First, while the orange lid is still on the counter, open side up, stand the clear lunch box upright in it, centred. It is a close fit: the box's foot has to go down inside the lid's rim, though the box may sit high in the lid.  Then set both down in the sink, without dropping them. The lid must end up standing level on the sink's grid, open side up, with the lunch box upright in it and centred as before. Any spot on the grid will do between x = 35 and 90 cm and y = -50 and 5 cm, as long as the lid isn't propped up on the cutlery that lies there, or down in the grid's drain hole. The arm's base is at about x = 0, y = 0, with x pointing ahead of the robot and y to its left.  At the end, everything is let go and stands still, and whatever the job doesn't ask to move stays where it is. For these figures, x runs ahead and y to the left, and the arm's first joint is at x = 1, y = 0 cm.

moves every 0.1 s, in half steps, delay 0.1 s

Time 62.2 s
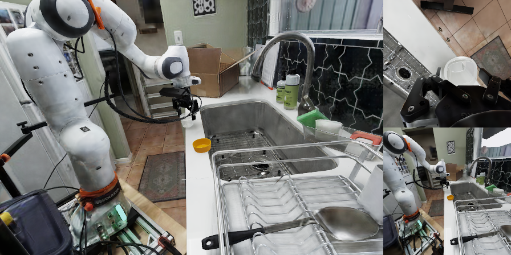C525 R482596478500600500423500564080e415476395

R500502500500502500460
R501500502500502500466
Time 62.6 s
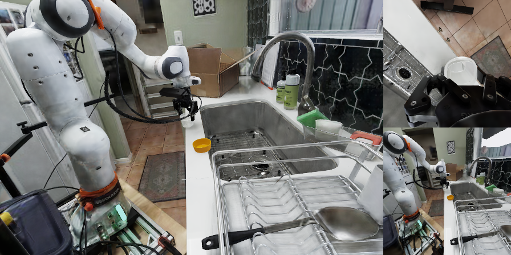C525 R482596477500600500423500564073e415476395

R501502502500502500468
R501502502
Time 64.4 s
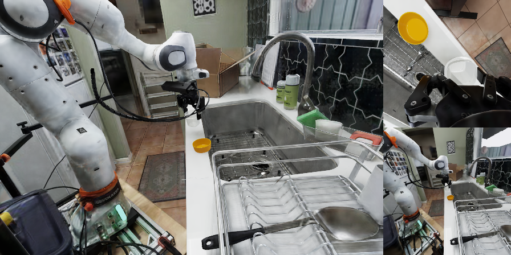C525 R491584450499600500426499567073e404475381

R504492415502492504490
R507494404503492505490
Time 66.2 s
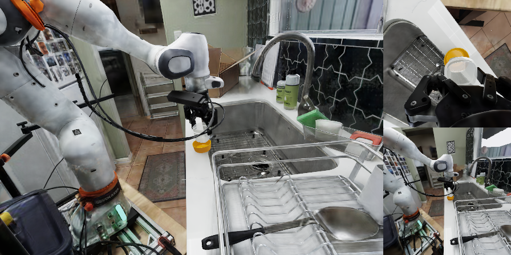C525 R499585419498600501425498567073e398475373

R488490490502492504490
R489490492502492504490
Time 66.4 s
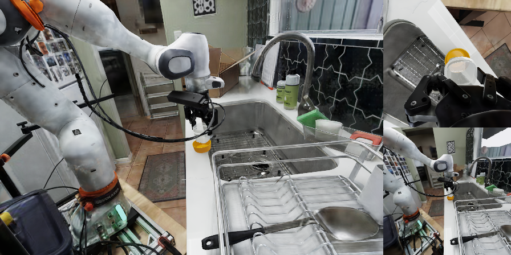C525 R499585419498600501425498566073e398475373

R489490492502494504490
R489490492502494504490
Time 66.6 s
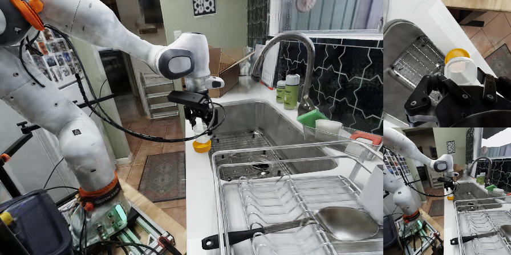C525 R499585418498600501425497566073e398476373

R490492494502496504490
R492494497
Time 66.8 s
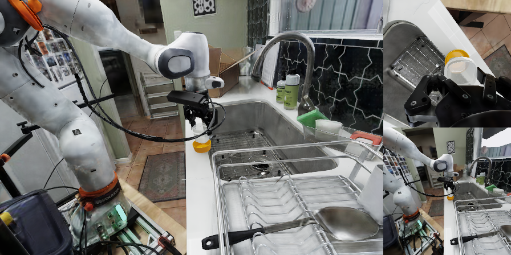C525 R498585417497600501424497565073e398476372

R494496501
R497500504
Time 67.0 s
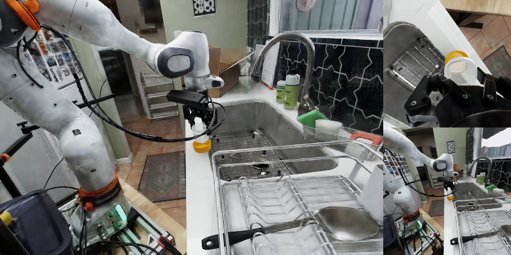C525 R498584417496600502424496565073e397476372

R498502505
R498502505
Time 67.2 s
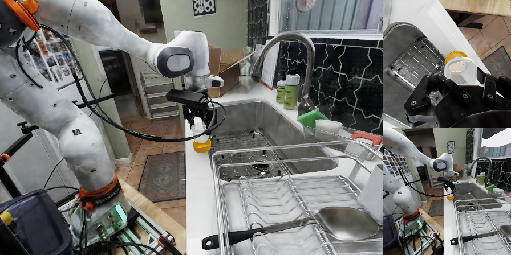C525 R497584417496600502424496564073e397476372

R500502504
R500502504
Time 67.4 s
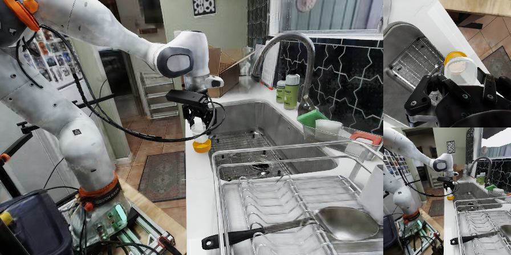C525 R497584417496600502423496564073e397476372

hold
hold
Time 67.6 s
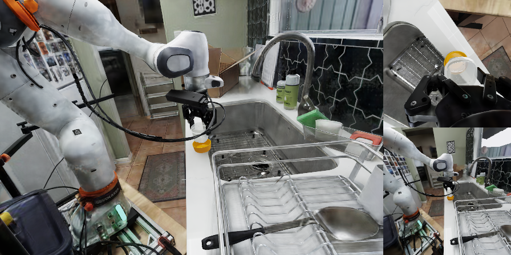C525 R497584417496600502423496564073e397476372

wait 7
R503510501
R502520499
R502530499
R503536501
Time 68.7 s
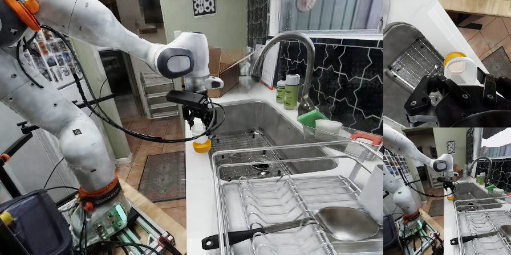C525 R496586417495600501424495564073e398476372

R506536504
R505534504
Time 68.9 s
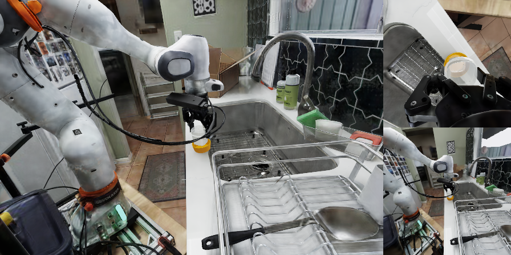C525 R496588417495600501424495565073e399476373

R505528506
R505526506
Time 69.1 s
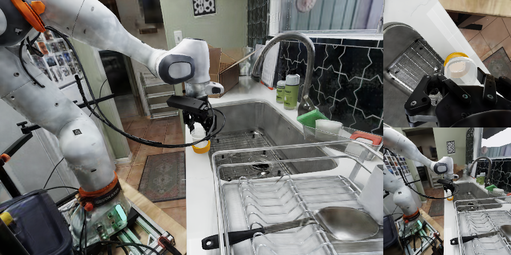C525 R496591417495600501424495565073e400475373

R507522505
R507522505
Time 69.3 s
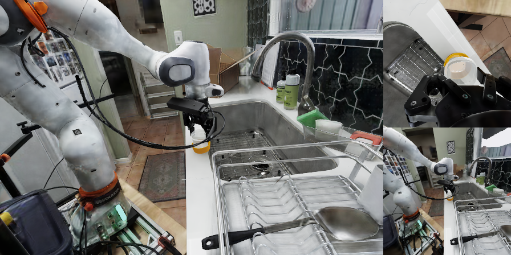C525 R496592417495600501424496565073e400475374

R507520505
R505514506
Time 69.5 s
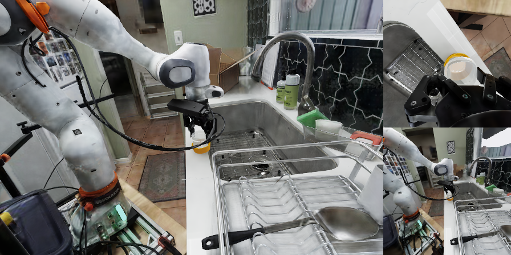C525 R496594417495600501424496565073e401475374

R505510506
R505506506
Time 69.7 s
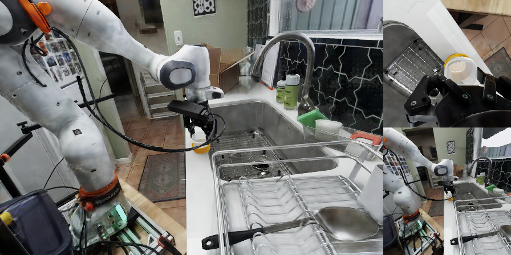C525 R496594417495600501424496565073e401475374

R505504506
R505502506
